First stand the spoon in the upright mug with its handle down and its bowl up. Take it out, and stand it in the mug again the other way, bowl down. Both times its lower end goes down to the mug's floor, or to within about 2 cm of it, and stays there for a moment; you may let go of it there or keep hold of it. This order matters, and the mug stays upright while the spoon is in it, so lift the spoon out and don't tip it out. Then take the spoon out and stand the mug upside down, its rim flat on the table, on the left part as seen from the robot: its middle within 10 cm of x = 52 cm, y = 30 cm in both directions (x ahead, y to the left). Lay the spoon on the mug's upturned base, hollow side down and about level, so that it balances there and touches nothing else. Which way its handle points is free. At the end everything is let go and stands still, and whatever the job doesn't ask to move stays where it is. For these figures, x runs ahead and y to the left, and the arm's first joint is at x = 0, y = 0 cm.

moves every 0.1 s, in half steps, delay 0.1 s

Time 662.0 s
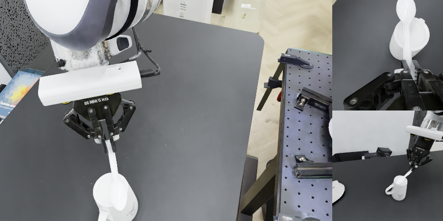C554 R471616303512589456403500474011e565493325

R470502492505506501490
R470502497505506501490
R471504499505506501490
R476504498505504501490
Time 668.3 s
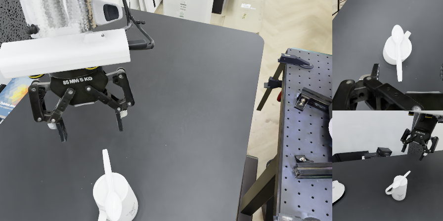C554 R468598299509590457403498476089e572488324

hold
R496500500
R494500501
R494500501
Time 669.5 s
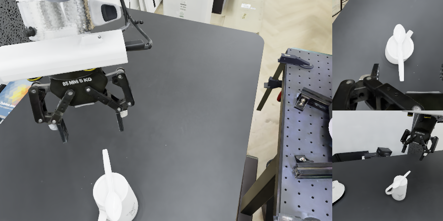C554 R468598300510590458403500476089e571489324

hold
hold
hold
hold
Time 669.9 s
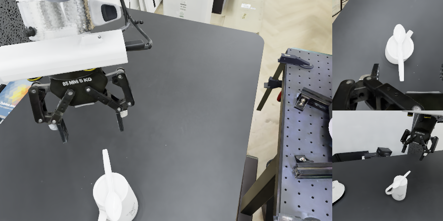C554 R468598300510590458403500476089e571489324

hold
hold
hold
hold
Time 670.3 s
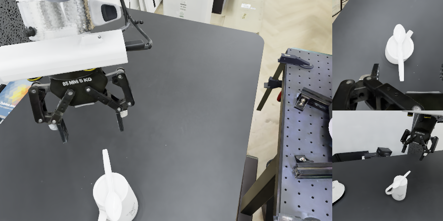C554 R468598300510590458403500476089e571489324

done
